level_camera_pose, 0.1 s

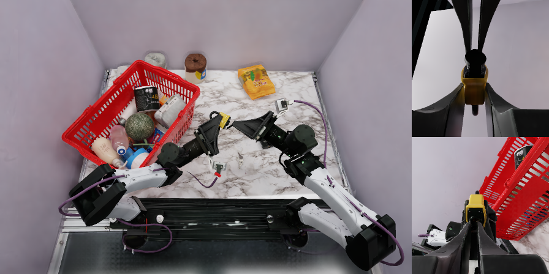R 117 641 396, -79 -12 61, 17 90 40, 9. L 60 648 405, 84 -35 40, 19 90 39, 25. Camera 973, 2 88 47, 100 -2 0
R529660349421488561517590540009 L515662351584465540519590539025

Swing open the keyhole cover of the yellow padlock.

R529665345421490561518591538008 L515663352585466541518591538000
